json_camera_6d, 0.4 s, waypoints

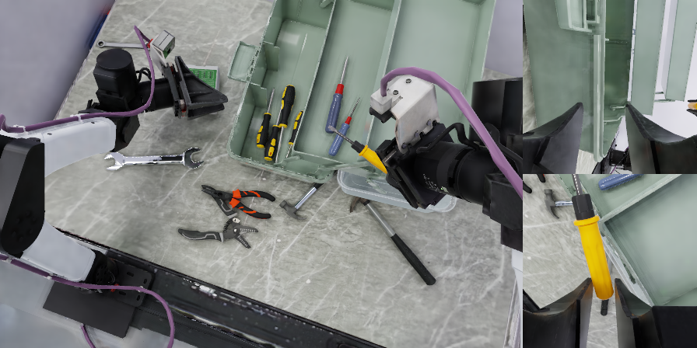R 198 -3 492, -30 -20 93, 74 -67 9, 20. L -87 -149 682, 92 -27 30, 26 -16 -95, 40. Camera 763, 1 -21 -98
{"right": {"position": [0.198, -0.003, 0.492], "rotation": [-0.608, -0.716, -0.345, 0.737, -0.670, 0.092], "gripper": 0.020}, "left": {"position": [-0.087, -0.149, 0.682], "rotation": [-0.300, -0.951, 0.078, 0.263, -0.161, -0.951], "gripper": 0.040}}

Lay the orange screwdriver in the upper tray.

{"right": {"position": [0.248, -0.044, 0.493], "rotation": [-0.503, -0.786, -0.360, 0.829, -0.556, 0.056], "gripper": 0.000}, "left": {"position": [-0.092, -0.135, 0.694], "rotation": [-0.266, -0.949, 0.169, 0.114, -0.205, -0.972], "gripper": 0.041}}
